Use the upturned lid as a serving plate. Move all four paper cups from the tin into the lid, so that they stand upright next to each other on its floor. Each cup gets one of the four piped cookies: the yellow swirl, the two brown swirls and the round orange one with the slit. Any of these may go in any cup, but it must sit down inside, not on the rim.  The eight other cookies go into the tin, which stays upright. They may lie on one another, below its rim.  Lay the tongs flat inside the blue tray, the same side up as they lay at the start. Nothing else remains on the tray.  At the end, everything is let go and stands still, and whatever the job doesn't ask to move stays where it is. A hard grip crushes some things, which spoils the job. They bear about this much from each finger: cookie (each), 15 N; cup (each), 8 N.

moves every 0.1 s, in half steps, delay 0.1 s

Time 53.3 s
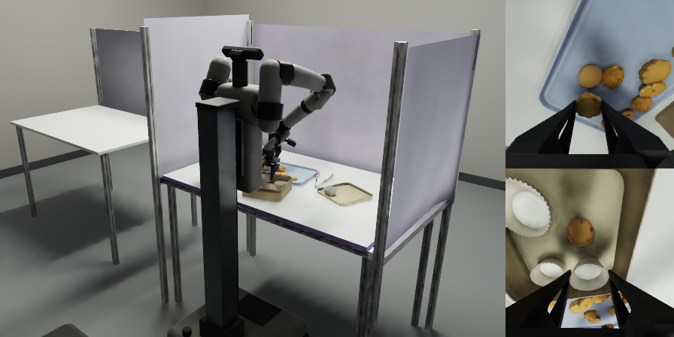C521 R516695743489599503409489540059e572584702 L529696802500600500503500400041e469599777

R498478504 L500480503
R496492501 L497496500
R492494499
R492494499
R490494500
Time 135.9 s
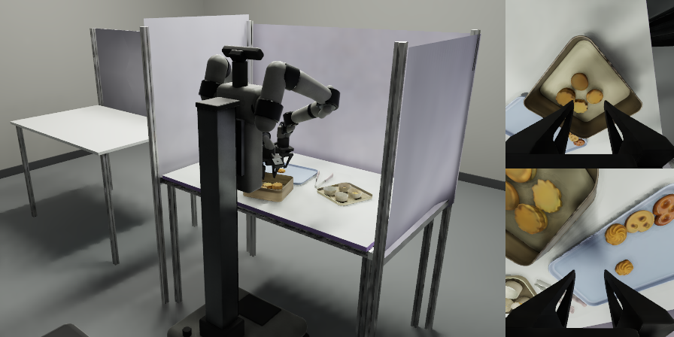C521 R536691768500600499459501591047e576597699 L520689722501600501408501461049e480592773

R454504526501492502500 L493498491
R465504520 L494498492
R474506518500496500500 L494498492
R471504518 L495498494
R474502516503496500500 L495498494e506490498
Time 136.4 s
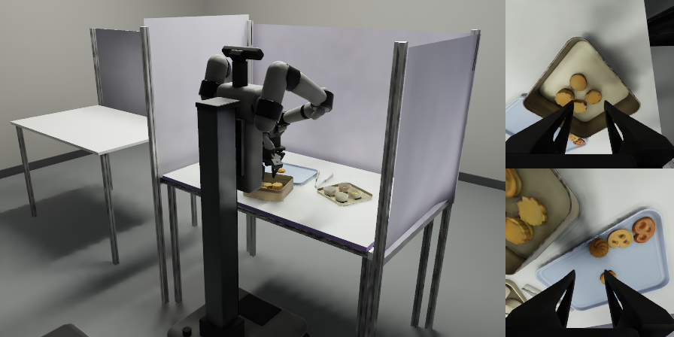C521 R528692773500600498454502589047e572600705 L519689722500600502408501462049e481593773

R480502513 L495498494e507488497
R489504509 L500498497
R497508505 L504498502
R498512504
R498514504
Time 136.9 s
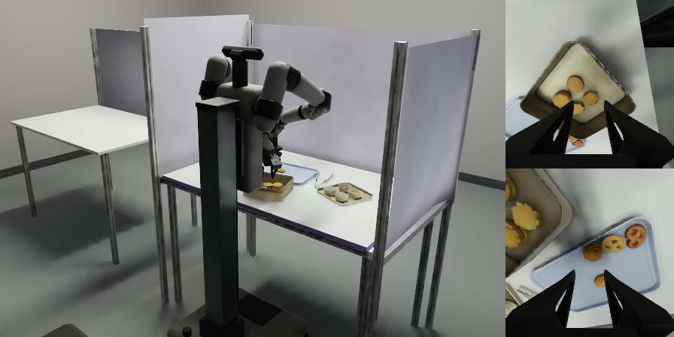C521 R525693774500600499452501588047e570601707 L518689720500600501407500463049e481593772

R494512505 L500500500
R494512505
R497510505
R497506505
R497504505
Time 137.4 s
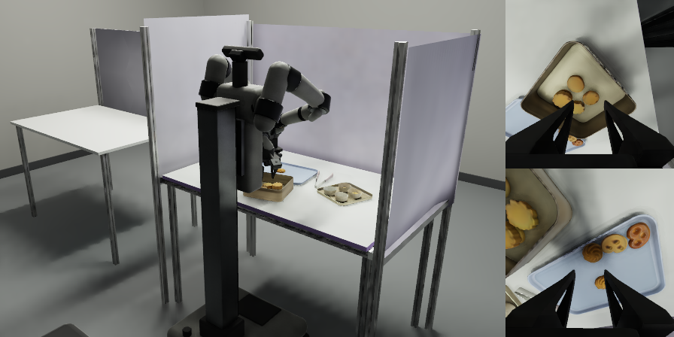C521 R525695774501600499453501588047e569602707 L518689720500600501407500462049e482592772

R494504505
R495502507
R495502507
R498502504
hold
hold
